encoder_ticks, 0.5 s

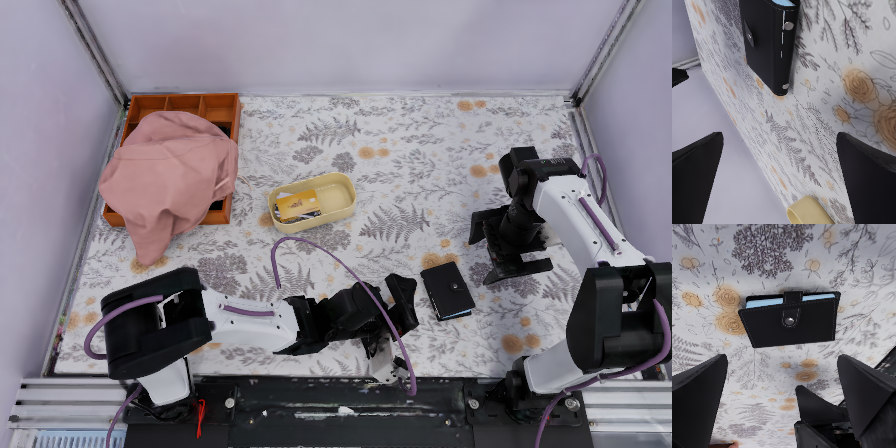R joints 5 87 66 -71 0 84, 242 -252 107, -3 -1 -100, -98 -18 3, 83. L joints -71 96 40 20 -1 87, 178 -91 72, 28 -77 -58, -21 54 -82, 84. Camera -173 8 964, 50 2 -87, 1 -100 -2
2101,3037,2795,1240,2052,3005,83,1235,3144,2505,2281,2040,3036,84

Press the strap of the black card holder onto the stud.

2097,3027,2805,1226,2070,2991,84,1237,3109,2497,2348,2039,3047,84
